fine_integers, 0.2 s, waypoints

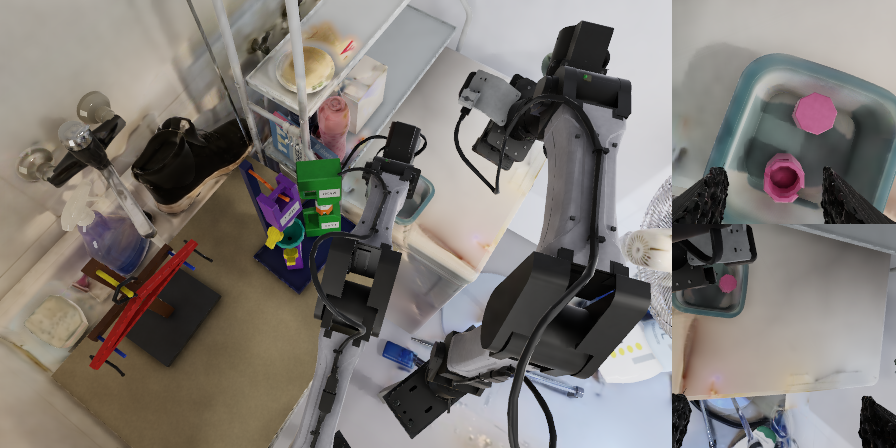R 266 -424 393, 47 -19 -86, 36 -85 38, 83. L 384 -355 119, 29 -40 -87, -82 -57 -1, 48. Camera 71 30 987, 32 -23 -92, -58 -81 0
26617,-42365,39281,26907,6465,6203,8326,38402,-35487,11887,25105,-13108,6687,4760

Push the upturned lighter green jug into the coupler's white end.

26622,-42371,39247,26919,6465,6198,8369,37649,-35094,13774,25049,-13177,6649,4792
